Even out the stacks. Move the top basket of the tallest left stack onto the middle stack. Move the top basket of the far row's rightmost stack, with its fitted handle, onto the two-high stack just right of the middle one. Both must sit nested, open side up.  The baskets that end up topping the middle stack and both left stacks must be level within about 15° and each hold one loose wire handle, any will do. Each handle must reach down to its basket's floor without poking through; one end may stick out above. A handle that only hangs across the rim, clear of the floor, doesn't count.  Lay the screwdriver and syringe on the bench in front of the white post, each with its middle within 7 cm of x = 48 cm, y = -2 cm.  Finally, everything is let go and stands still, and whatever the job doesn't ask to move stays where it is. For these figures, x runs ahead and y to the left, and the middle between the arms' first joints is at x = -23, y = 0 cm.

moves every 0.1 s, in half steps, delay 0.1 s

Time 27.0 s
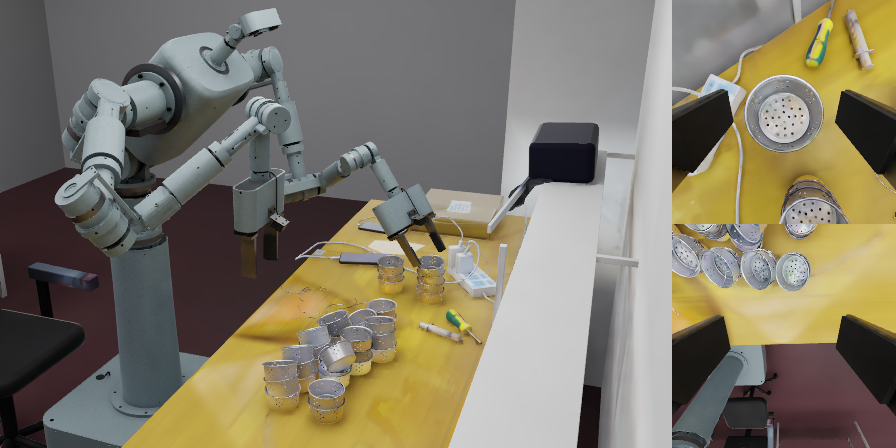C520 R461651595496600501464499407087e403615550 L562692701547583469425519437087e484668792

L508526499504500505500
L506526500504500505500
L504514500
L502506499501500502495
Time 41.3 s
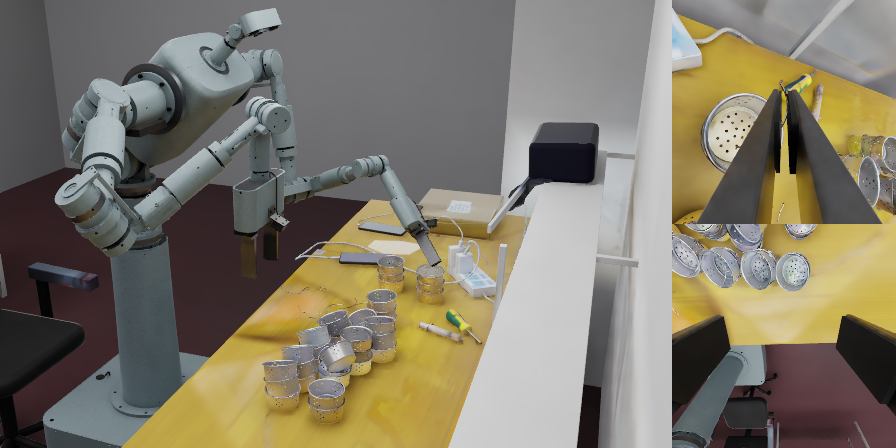C520 R461651595496600501464499407087e403615550 L565694697542566438466448421004e475675803

L500504500500500500508e503500509
hold
hold
hold
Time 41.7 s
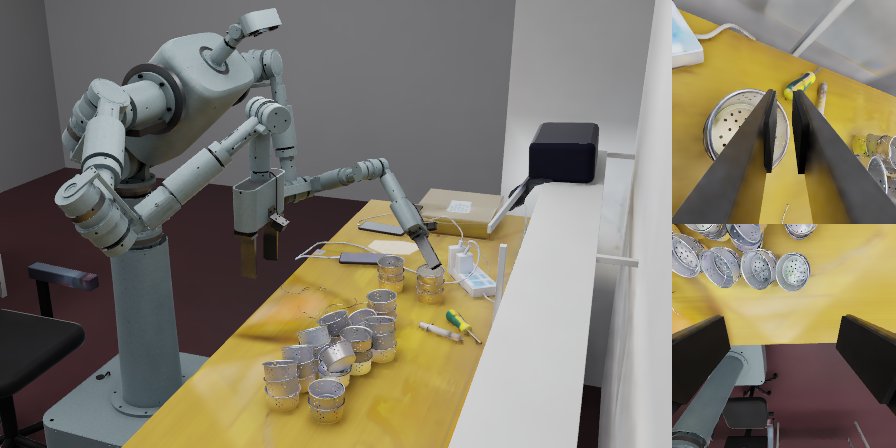C520 R461651595496600501464499407087e403615550 L565695697542567438466449421012e475675804

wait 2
L496490506
L492480512
L493478511
L493478511500500500538
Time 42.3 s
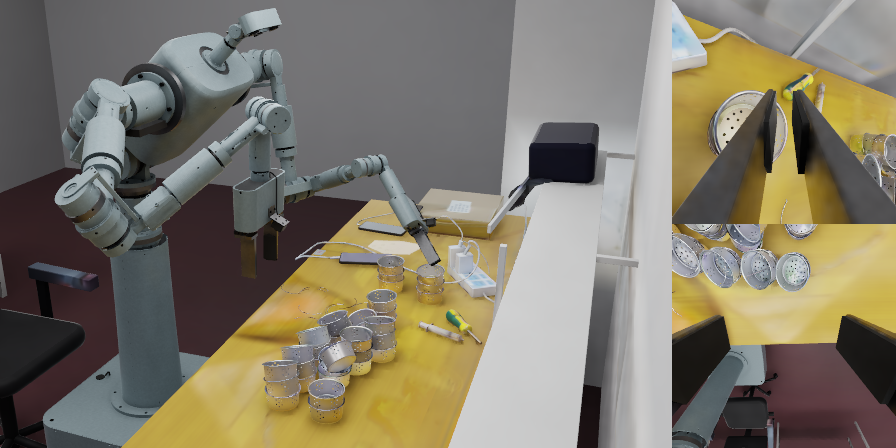C520 R461651595496600501464499407087e403615550 L564692699542566438466449421012e475675805

L492476512500500500538
L492474512499500498521
L492476512
L492476512
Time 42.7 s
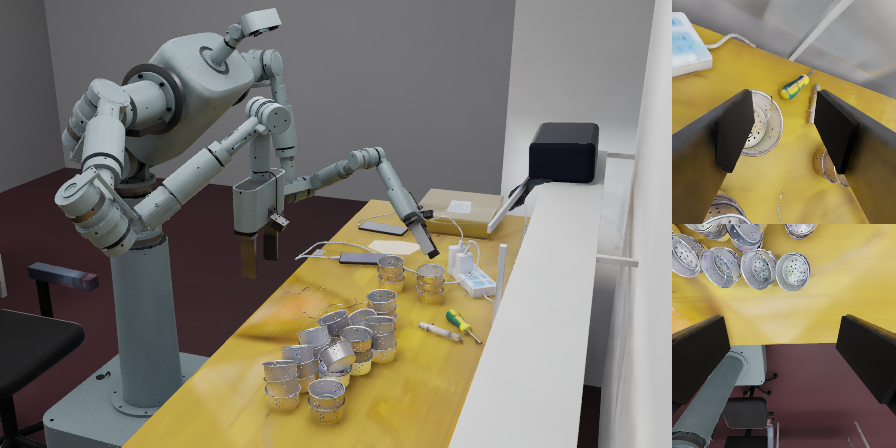C520 R461651595496600501464499407087e403615550 L562687701542566438466449421050e475675806

L492476512
L492476512
L492474512
L494482507
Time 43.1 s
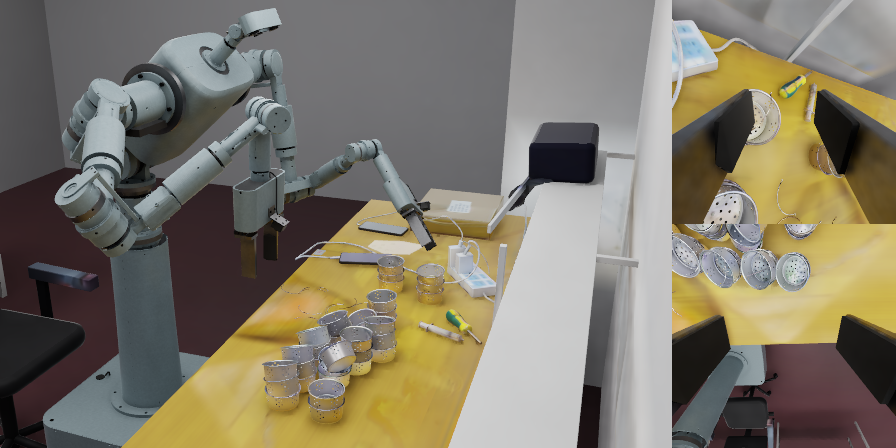C520 R461651595496600501464499407087e403615550 L560682704543566438466449421050e475675807

L499492503
hold
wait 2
L498504505503500501500e503498501
L497512520510504503500e513496506
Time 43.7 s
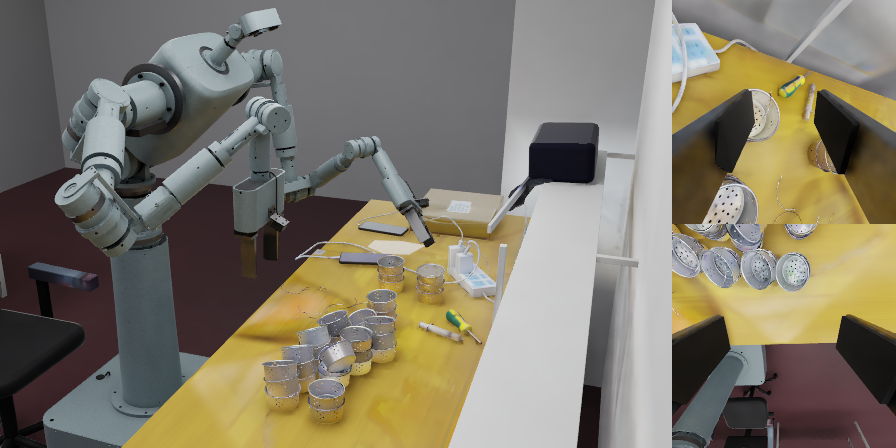C520 R461651595496600501464499407087e403615550 L560682705542567439466449421050e476675808

L496522542519508506500e526490514
L494526564526512507500e538486522
L490526583533516509500e545482528
L488524600536518512500e552476532
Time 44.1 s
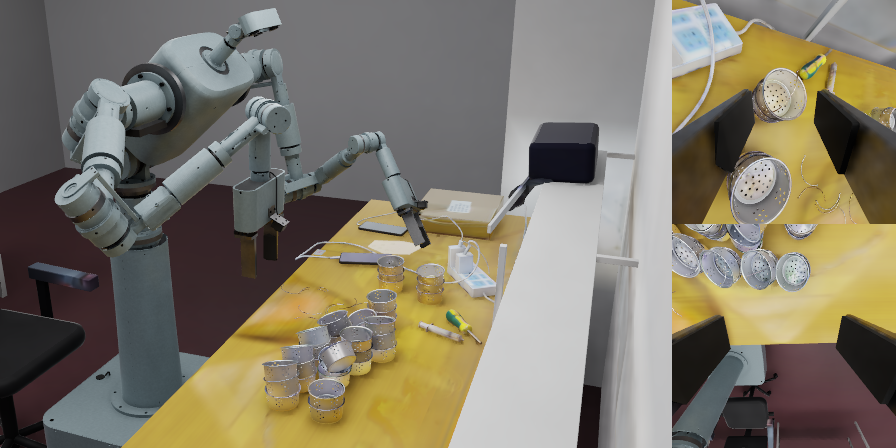C520 R461651595496600501464499407087e403615550 L557688718532580450461463416050e483672812

L487516614539520513500e556472535
L485506627542522514500e556468537
L482492630542524514500e556466537
L480482631538524516500e553464538
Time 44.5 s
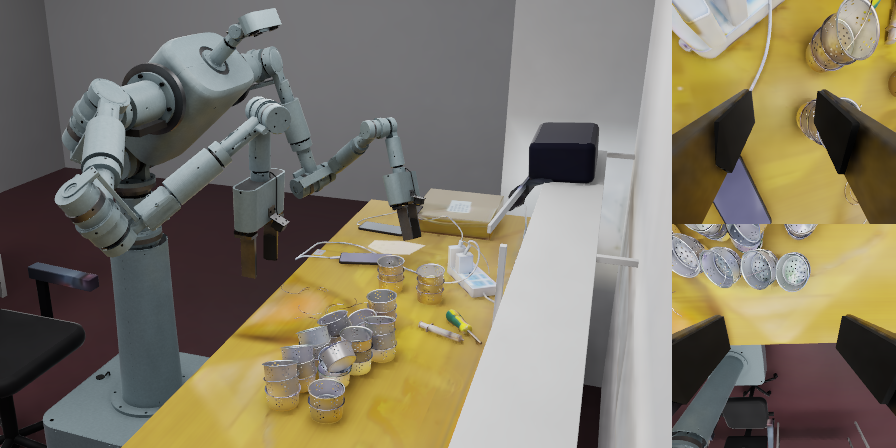C520 R461651595496600501464499407087e403615550 L553691740517594470451482415050e492667818

L481474627535522515500e546466536
L483468615530520512500e540468532
L486468595523516511500e532472529
L490472572518512508500e525478521
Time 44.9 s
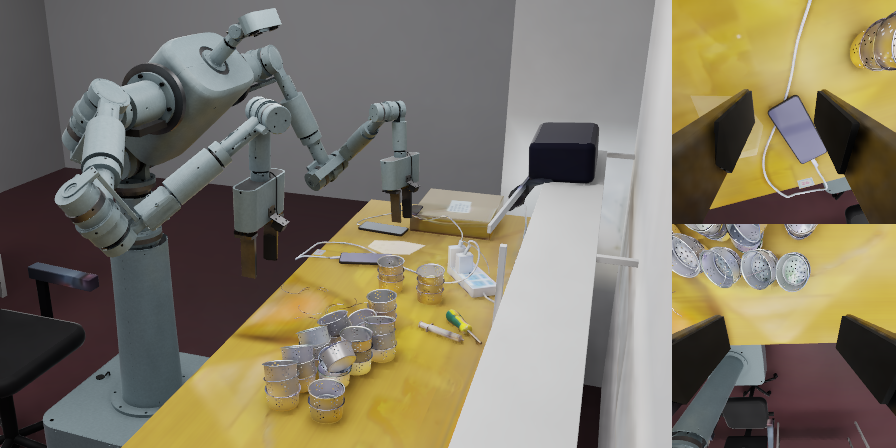C520 R461651595496600501464499407087e403615550 L548685768503600495438497422050e501660825

L496482542511508507500e517486511
L499492515e508494504
hold
hold
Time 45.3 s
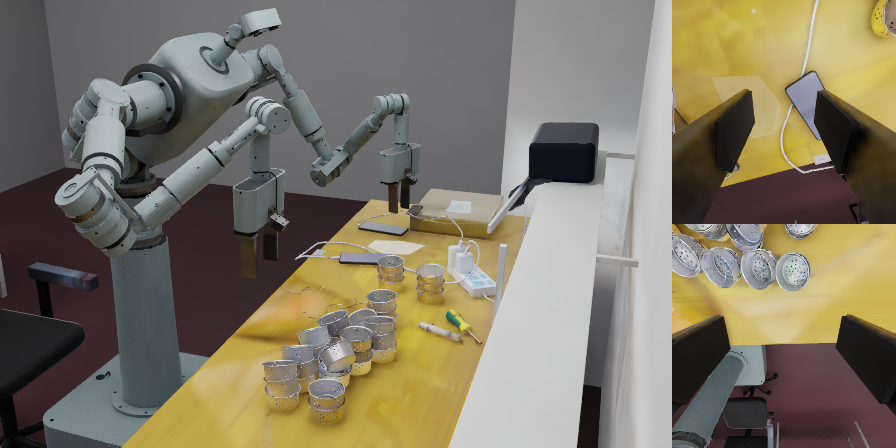C520 R461651595496600501464499407087e403616550 L547683774500600499435499424050e504658827

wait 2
R514510497502508499500e503506503
R554536491503532497500e510522511
R594572478504560494500e519540523
R616610461502580495500e521556533
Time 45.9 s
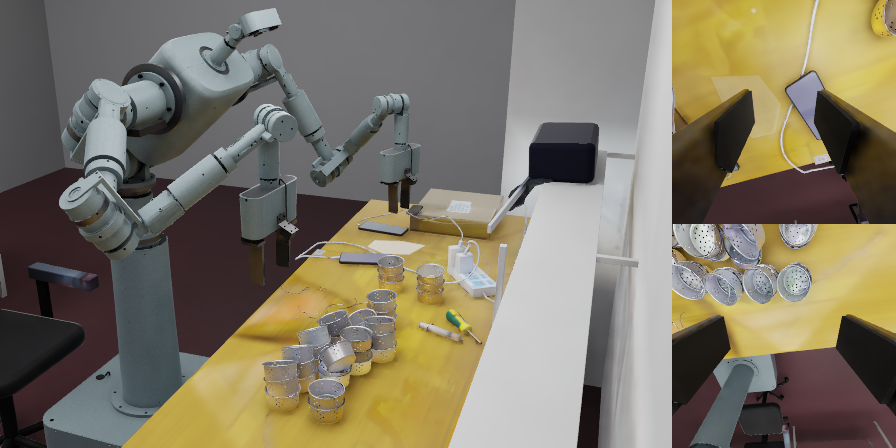C520 R473659592500600503443503418087e405620553 L547683774500600499435499424050e504658827

R611642444497590499500e523564540
R590660432492586501500e520566544
R558660432489576504500e514560544
R530634444489558504500e509548537
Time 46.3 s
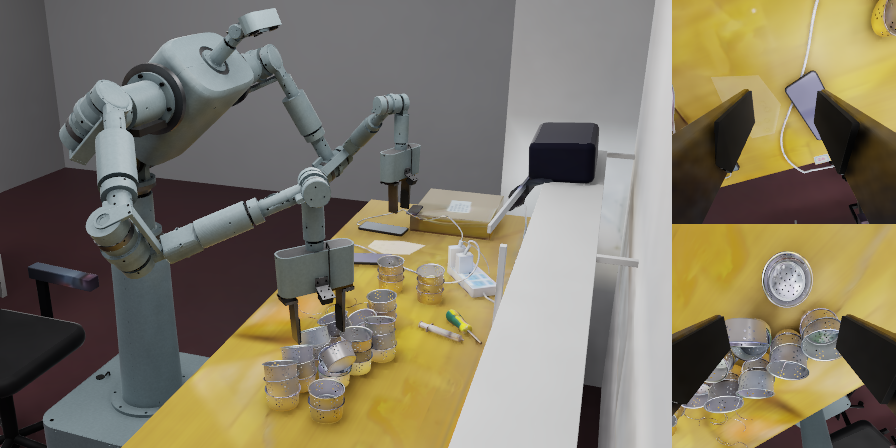C520 R493690577502600497405501469087e409631560 L547683774500600499435499424050e504658827

R511586466492534503500e505530524
R500534489499512503500e502512510
R499506498
hold
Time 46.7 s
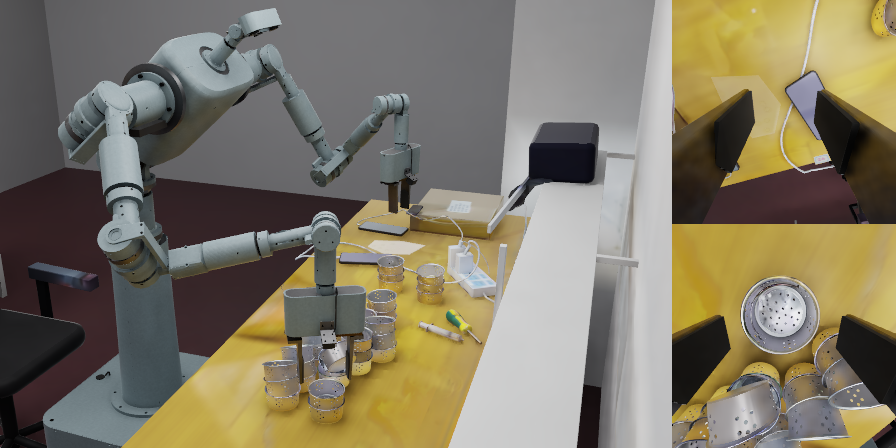C520 R493702573499600494401498484087e409637564 L547683774500600499435499424050e504658827

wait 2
R500512500
R500524500
R501528502
R499530503
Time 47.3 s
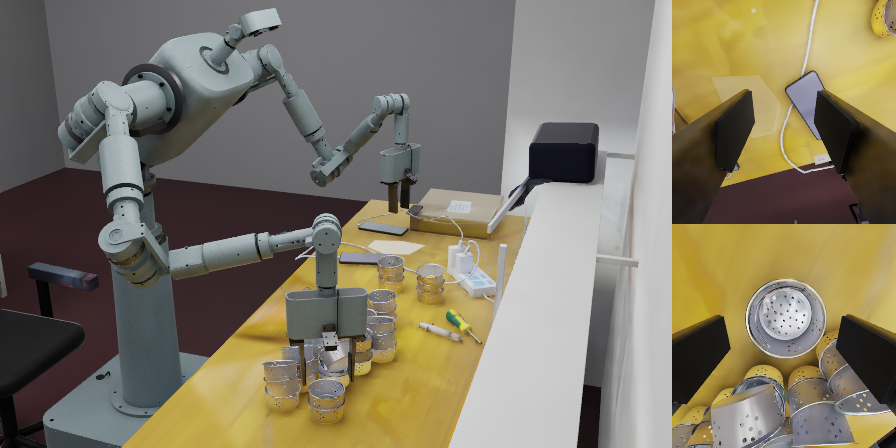C520 R495704573500600494401499484087e409637564 L547683774500600499435499424050e504658827

R499530503
R498528501502500499500
R500518500
R500506500500500500495
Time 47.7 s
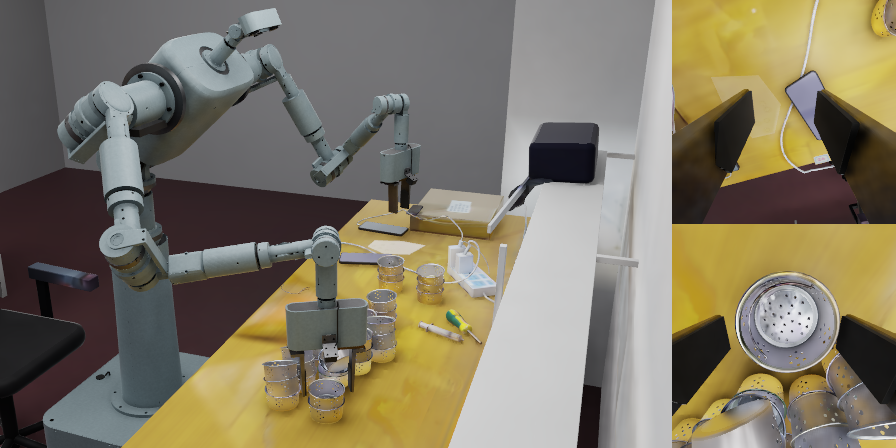C520 R494710573500600494401499484087e409639566 L547683774500600499435499424050e504658827

R500500500500500500495
R500500500500500500492
R500500500500500500492
R500500500500500500492
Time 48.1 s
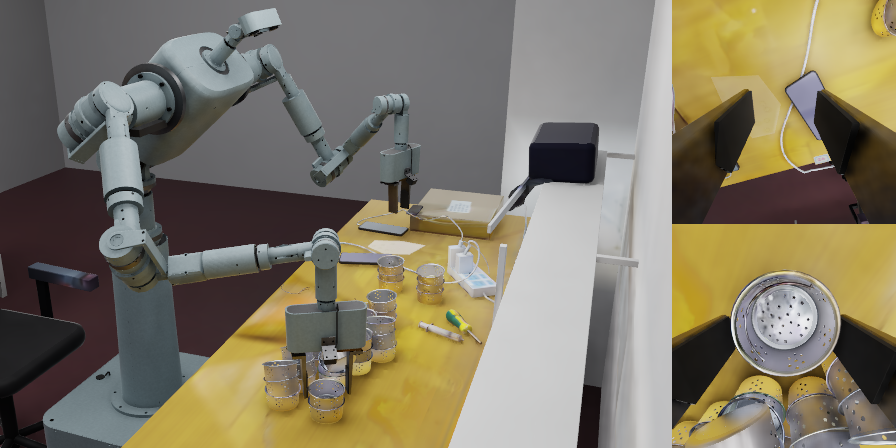C520 R494710573500600494401499484077e408640566 L547683774500600499435499424050e504658827

R500500500500500500492
R500500500500500500492
R500500500500500500495
R500500500500500500495
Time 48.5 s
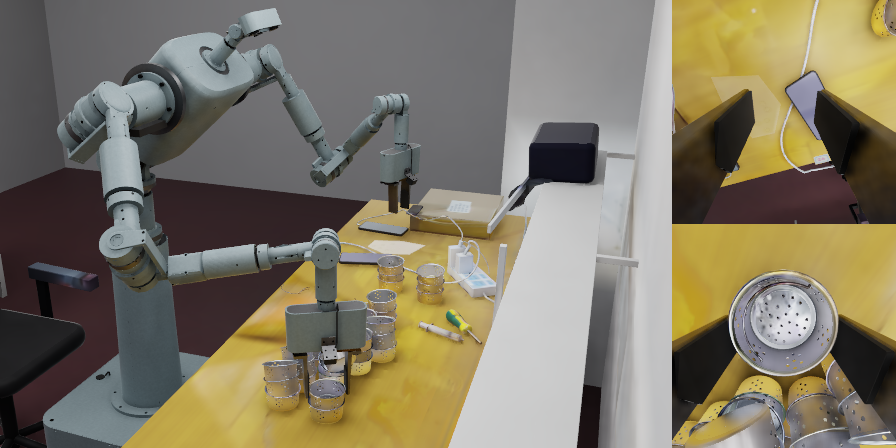C520 R494710573500600494401499484073e408640566 L547683774500600499435499424050e504658827

R500488500500500500506
R500476500
R500472500
R502476499
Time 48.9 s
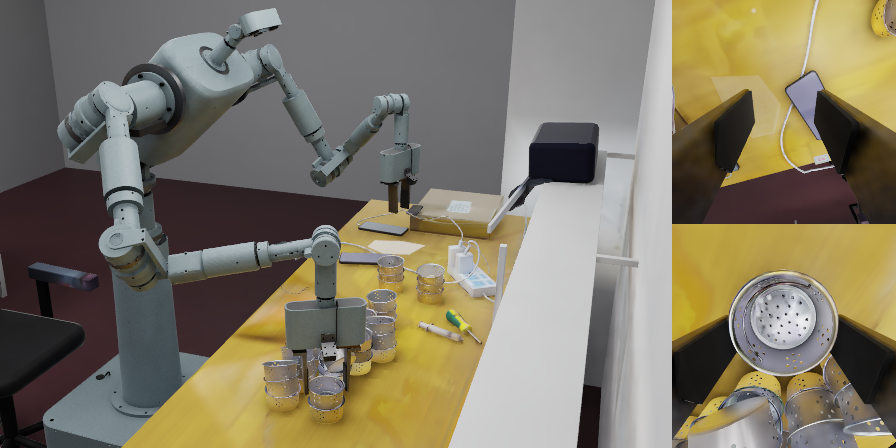C520 R494707574499600494401498483073e409639565 L547683774500600499435499424050e504658827

R502476499
R500472500
R502470499
R501470497
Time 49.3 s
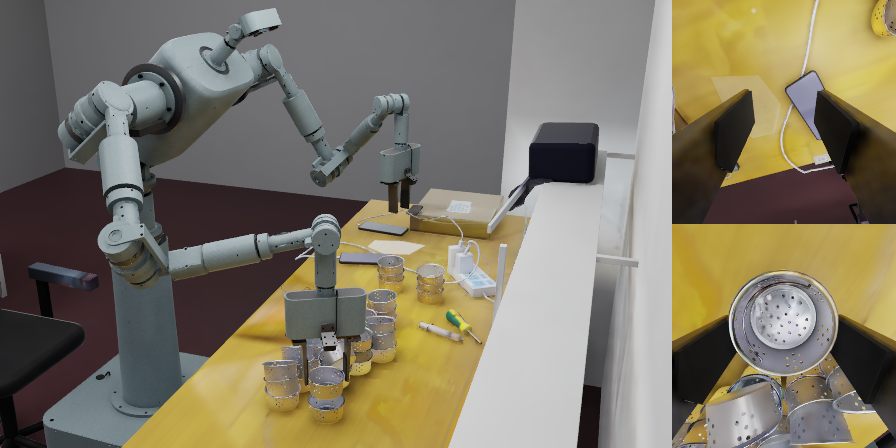C520 R494703574499600494401498483073e409637564 L547683774500600499435499424050e504658827

R502470499
R502472499
R502472499
R500470500
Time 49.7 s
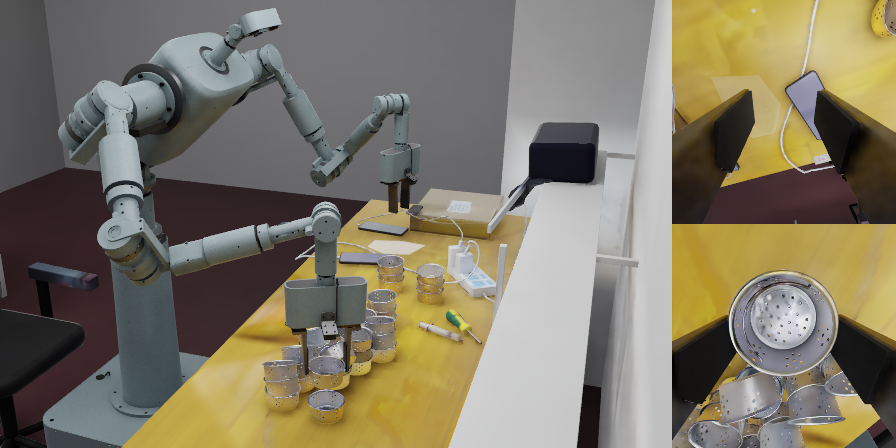C520 R494697574499600494401498483073e410635563 L547683774500600499435499424050e504658827

R500480500
R502492499
hold
hold
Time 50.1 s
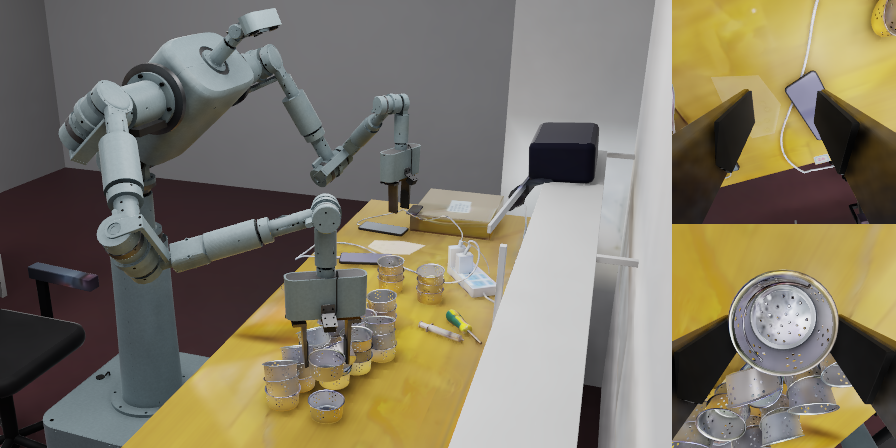C520 R494693573499600494401498483073e414633564 L547683774500600499435499424050e504658827

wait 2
R518472519500502500500e524494508
R553408557501510497500e576478527
R578356589500512496500e615460545
R565374576500508496500e596458541
R531440538e546478519
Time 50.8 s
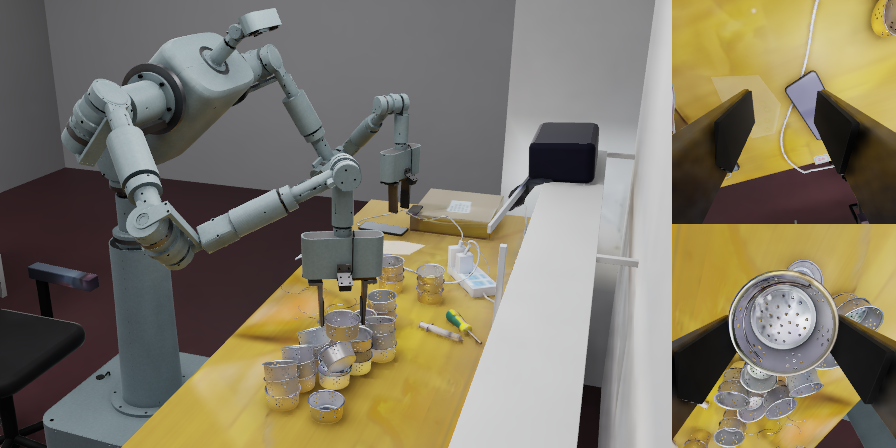C520 R504673585500600495401500490073e425629568 L547683774500600499435499424050e504658827

R507486506
hold
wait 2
R509514524500502500500e510510515
R524546589499508498500e530534553
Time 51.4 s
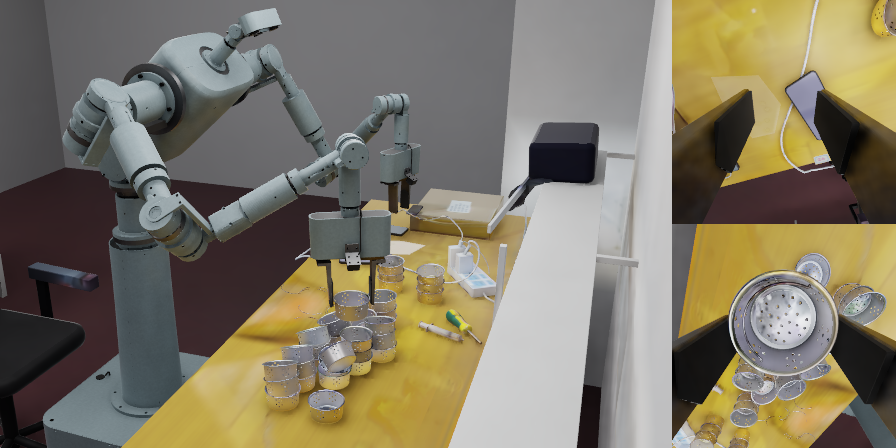C520 R507669589501600495400501491073e431628572 L547683774500600499435499424050e504658827

R537578670501514497500e549562599
R538588725504516494500e556574635
R529576745506516493500e548570646
R515552718508514493500e534554632
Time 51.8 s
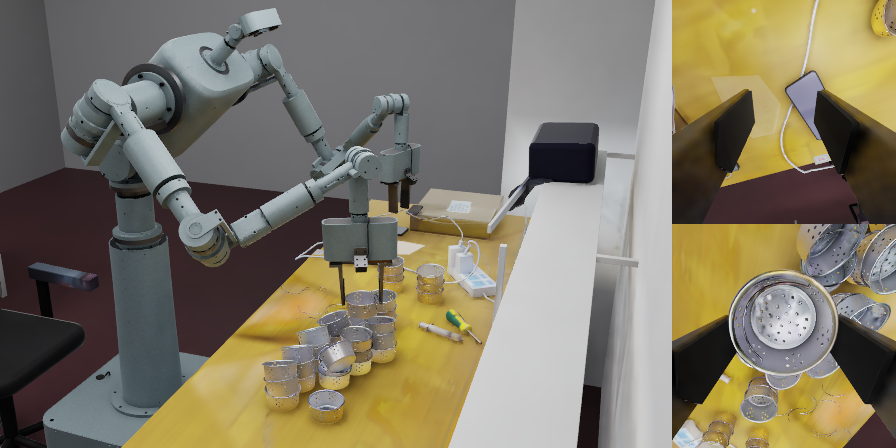C520 R514684624504600495400504504073e439638590 L547683774500600499435499424050e504658827

R505526645506508493500e516532588
R498508558e505514537
R500502513
hold
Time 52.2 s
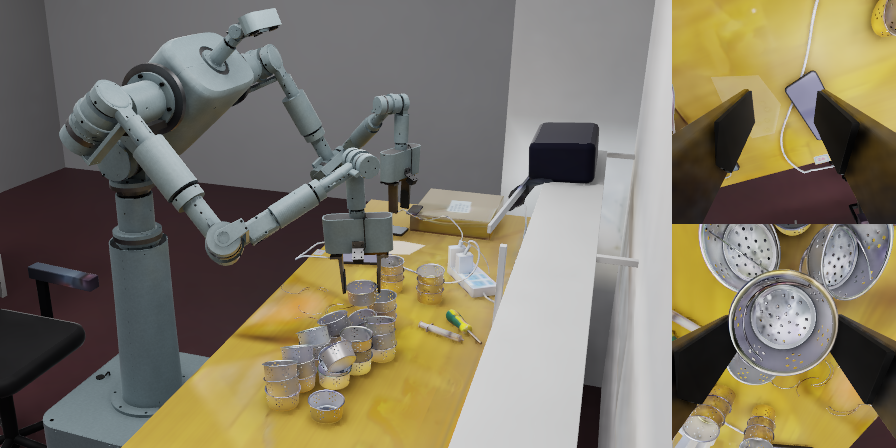C520 R515690649506600498401507509073e442646607 L547683774500600499435499424050e504658827

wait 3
R500512500500500500490
R498524501
R498528501
R498528501
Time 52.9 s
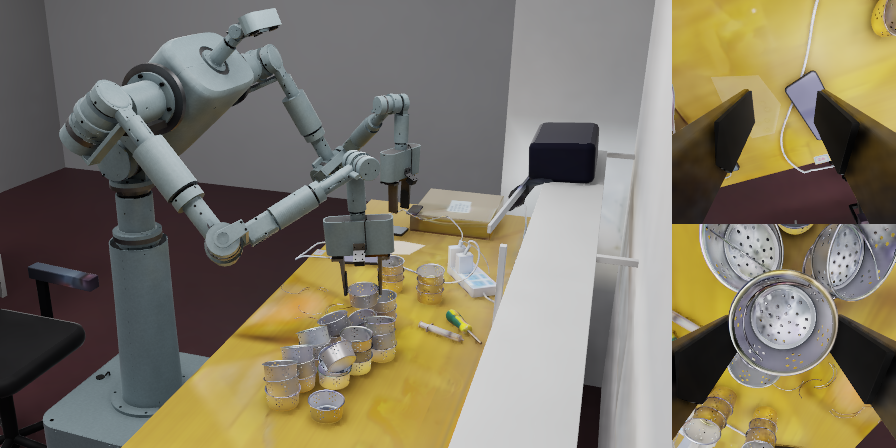C520 R515693649507600498401507510073e442646607 L547683774500600499435499424050e504658827

R500528500
R500530500
R498530501
R498524501
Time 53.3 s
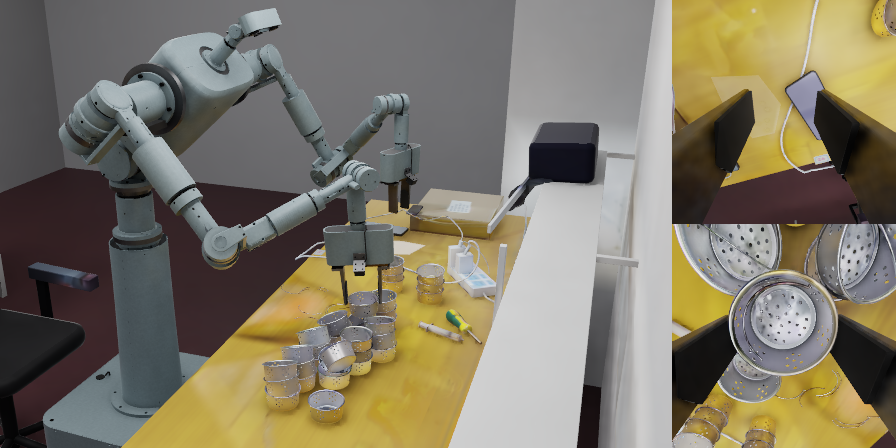C520 R516698649507600498401507510073e440648608 L547683774500600499435499424050e504658827

R498520501
R500520500
R500520500
R500516500
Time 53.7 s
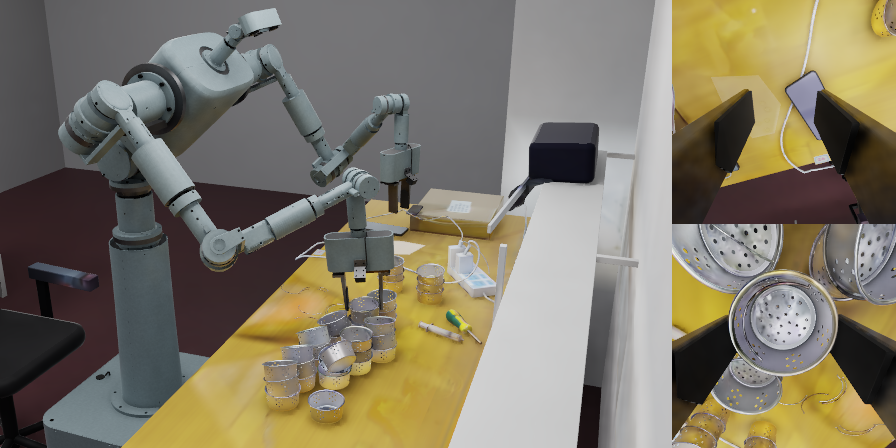C520 R516702650508600498401508510073e439650608 L547683774500600499435499424050e504658827

R498510501497500499514
R498502501497500499510
hold
hold
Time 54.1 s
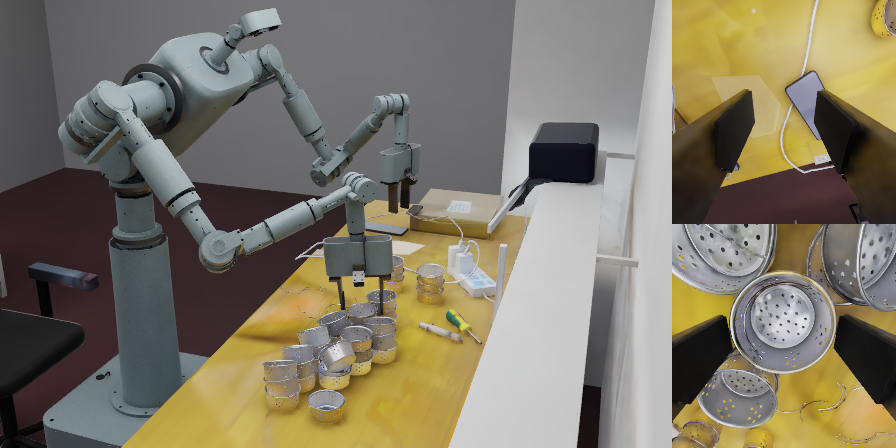C520 R515704649508600497401508509083e438650608 L547683774500600499435499424050e504658827

hold
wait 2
R500488500
R498476501
R498472501
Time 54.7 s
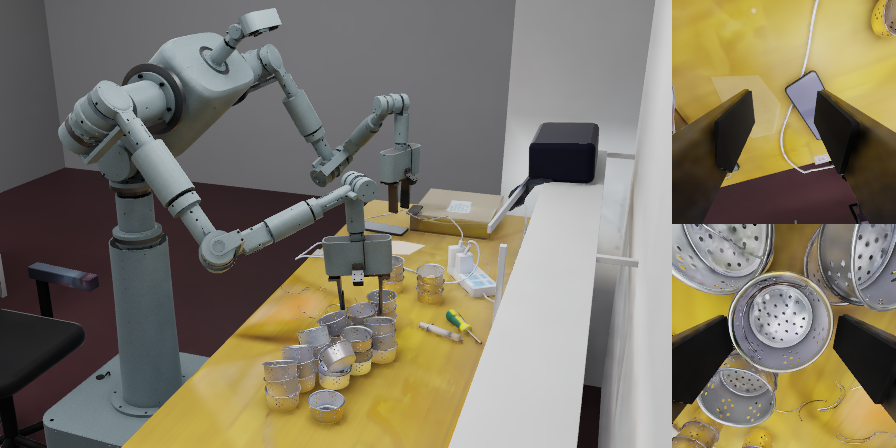C520 R514703649507600497401507509083e438650608 L547683774500600499435499424050e504658827

R500472500
R500472500
R500470500
R500482500
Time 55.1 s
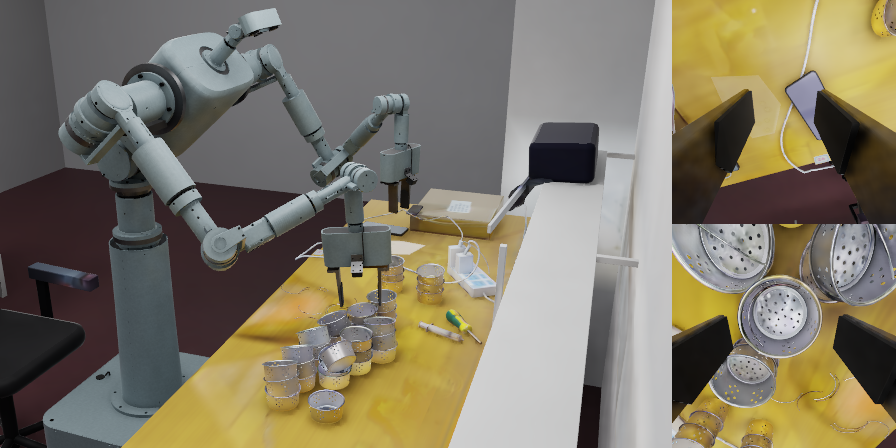C520 R514697649507600496401507509083e440648608 L547683774500600499435499424050e504658827

R500482500502500499493
R498476501502500499493
R498470501500500500486
R498470501500500500486
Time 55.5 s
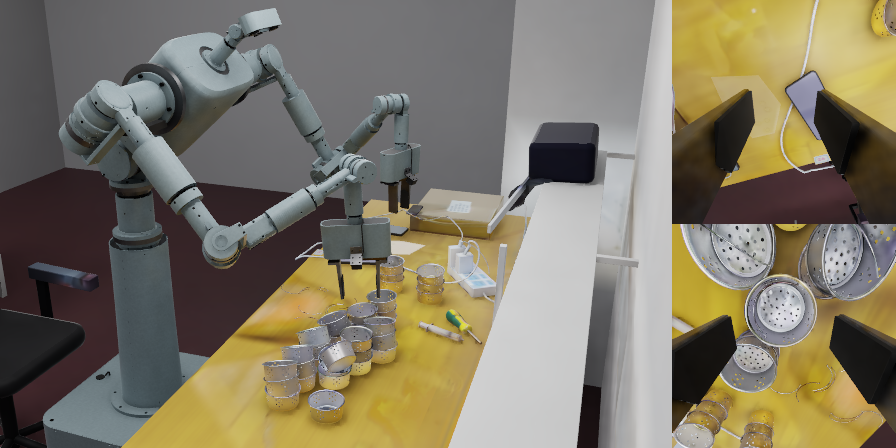C520 R514693650507600497401507509073e441647607 L547683774500600499435499424050e504658827

R500472500500500500486
R500472500500500500486
R499470503500500500486
R499470503500500500491
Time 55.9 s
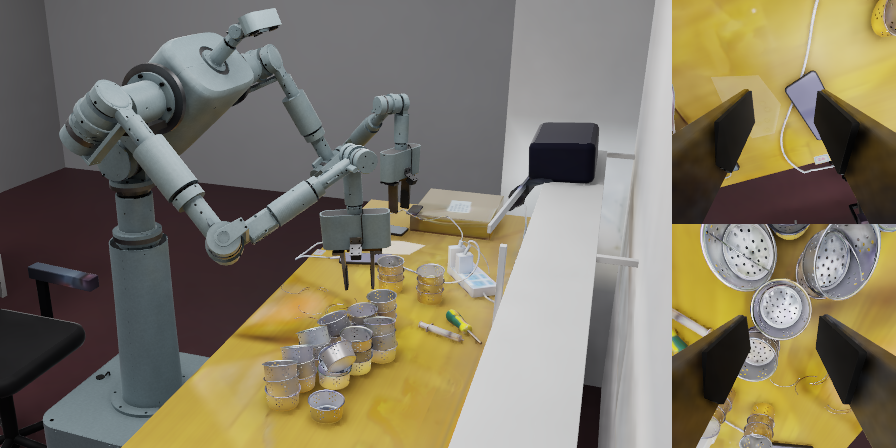C520 R513687649507600497401507509051e443645607 L547683774500600499435499424050e504658827

R500480500
R500492500
hold
hold
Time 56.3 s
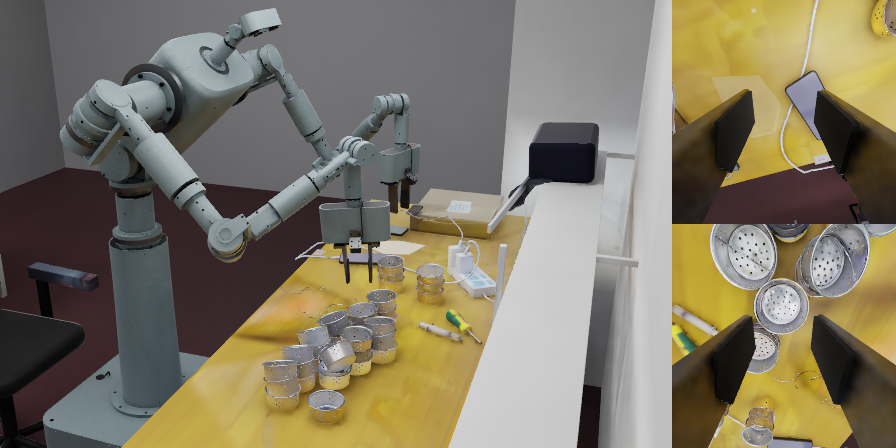C520 R513684650507600497401507509045e443645608 L547683774500600499435499424050e504658827

hold
R484524521498494501500e492512507
R437580579498476505500e471542530
R376632644498458511500e446572556
R336644678500448513500e431582568
R332618669504450511500e430572564
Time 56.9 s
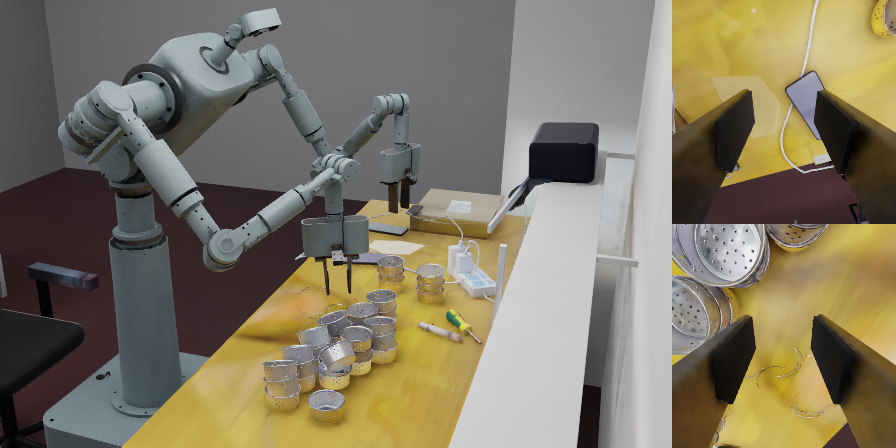C520 R492706675502600497401502483045e436654615 L547683774500600499435499424050e504658827

R380570613505466507500e450546544
R449526547503486503500e478518517
R490504508
hold
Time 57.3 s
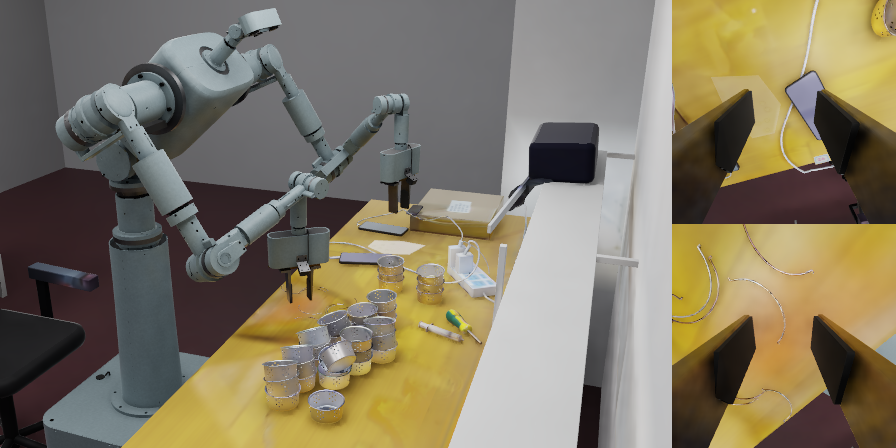C520 R476715690499600500405499469045e428662622 L547683774500600499435499424050e504658827

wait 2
R501512502500500500494
R500524500500500500494
R498528501500500500488
R498528501500500500488
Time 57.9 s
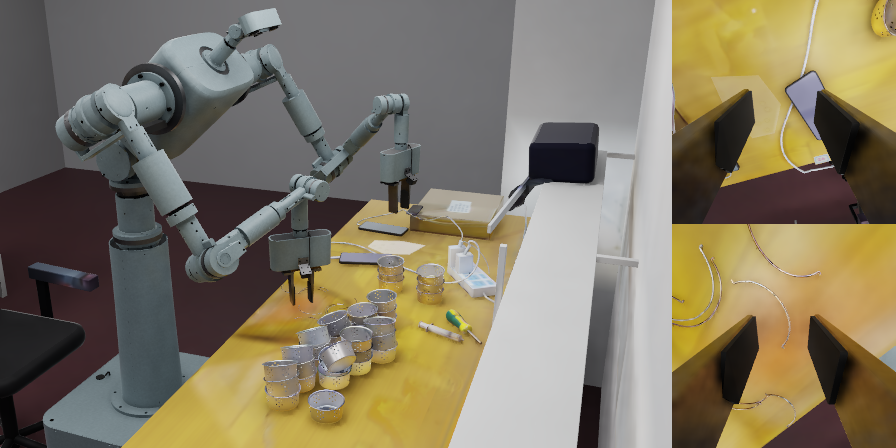C520 R477717690500600500405500469036e428662622 L547683774500600499435499424050e504658827

R498524501500500500488
R497516499500500500488
R497508499500500500492
R500506500
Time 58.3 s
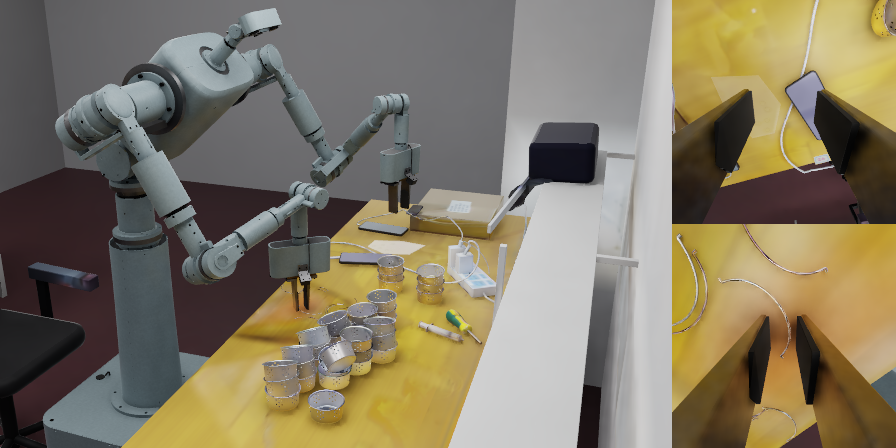C520 R477721690500600500405500469018e426663622 L547683774500600499435499424050e504658827

R500504500
R498504501
R498504501
R500502500500500500494
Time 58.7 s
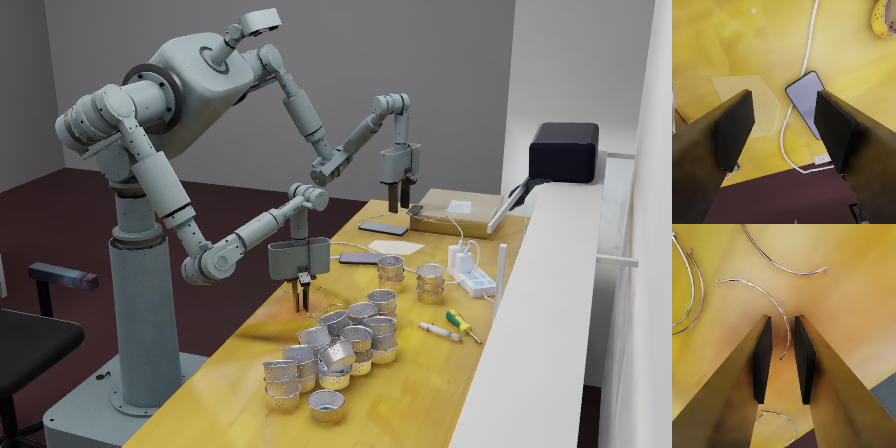C520 R477722690500600500405500469017e426663622 L547683774500600499435499424050e504658827

R500500500500500500494
R500502500500500500492
R500502500500500500493
R500500500500500500495
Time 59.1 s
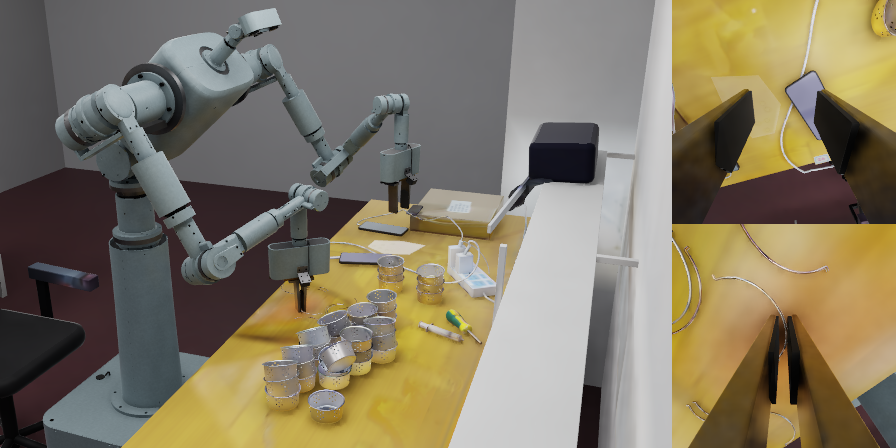C520 R477722690500600500405500468004e426663622 L547683774500600499435499424050e504658827

hold
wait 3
R500488500500500500504
R500476500
R500472500
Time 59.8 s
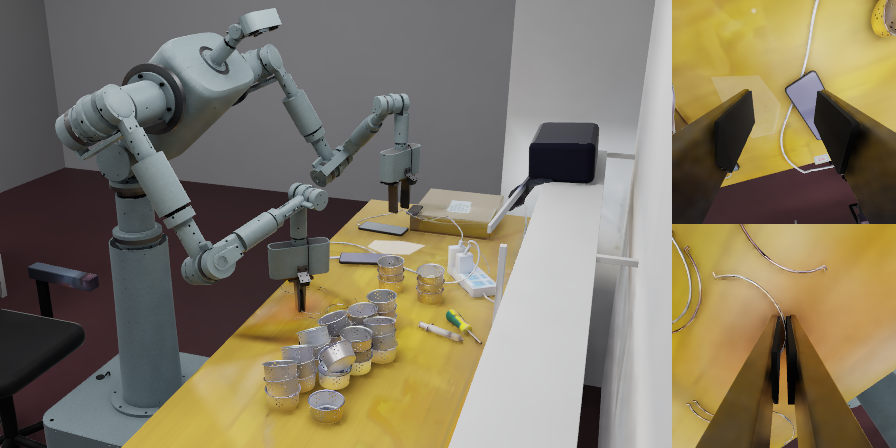C520 R476721690500600500405499468003e426663622 L547683774500600499435499424050e504658827

R502472499
R503472501
R503472501
R501472502
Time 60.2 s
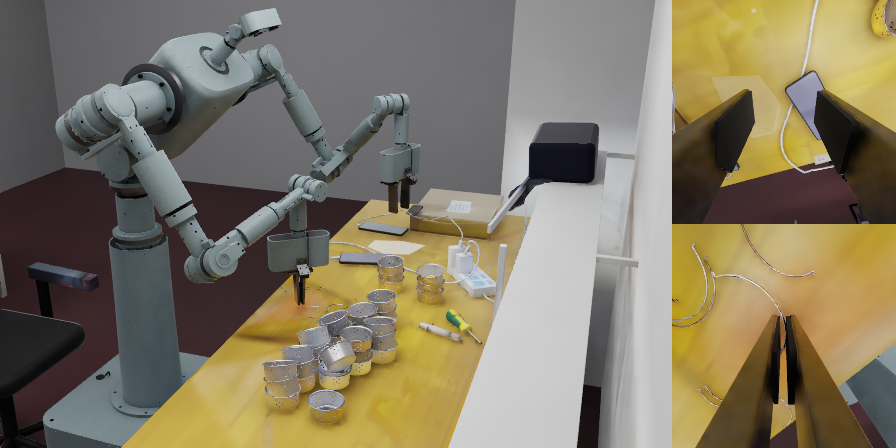C520 R476715690500600500405499469003e428662622 L547683774500600499435499424050e504658827

R500472500
R500482500
R501494502
R500500500
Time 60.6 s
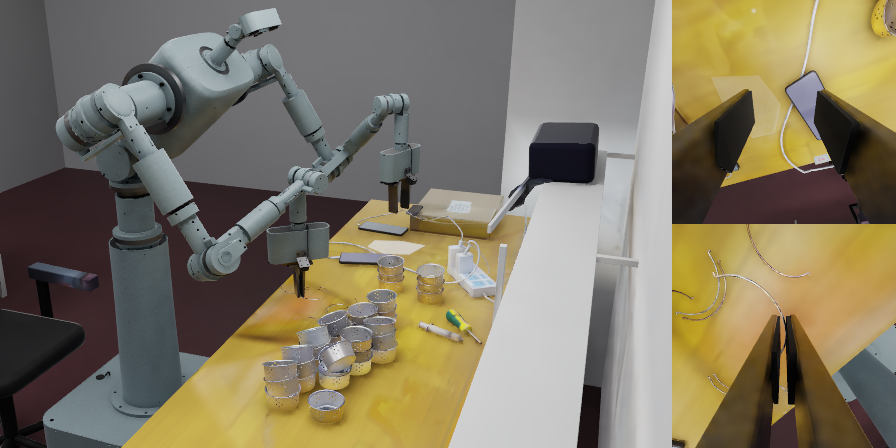C520 R476711690500600500405500469003e429661623 L547683774500600499435499424050e504658827

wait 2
R513496517506508500500e501502508
R544486562525528497500e498506529
R586466611548552497500e495512551
R622444638564572500500e492514571
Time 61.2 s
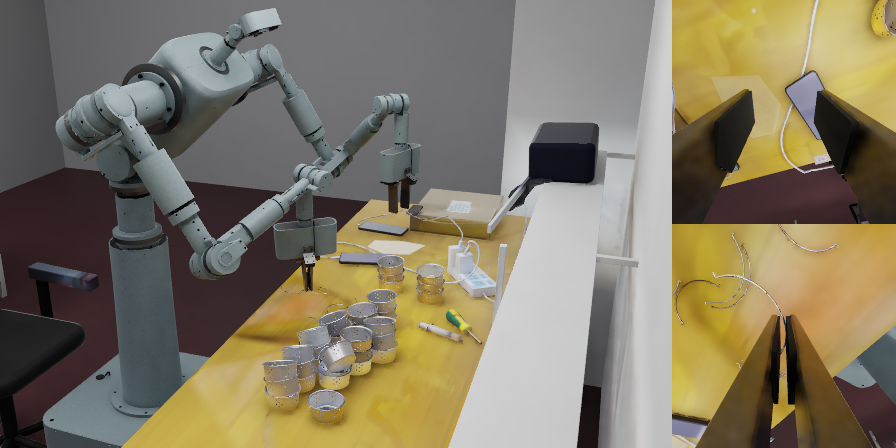C520 R484708699503599513401505484003e429662627 L547683774500600499435499424050e504658827

R651422636577588506500e490512583
R667408611582594514500e487510586
R671410569580594521500e488504583
R655422532572584522500e488502573
